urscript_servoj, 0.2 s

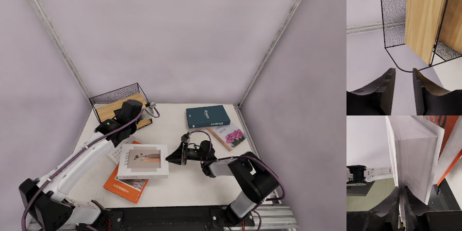R joints 28 98 29 66 -54 91, 230 -2 157, 13 99 -4, -6 -3 -100, 6. L joints -32 85 84 -34 -42 56, 391 222 308, 86 24 -46, -39 -28 -88, 27. Camera -68 1 836, 64 -4 -77, -2 -100 3
servoj([0.4946, 1.7183, 0.5078, 1.1452, -0.9506, 1.5860]) # right
rq_move(237) # right
servoj([-0.5661, 1.4753, 1.4616, -0.5874, -0.7262, 0.9770]) # left
rq_move(175) # left

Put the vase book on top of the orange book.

servoj([0.5191, 1.8508, 0.6412, 1.1924, -1.1111, 1.5715]) # right
rq_move(250) # right
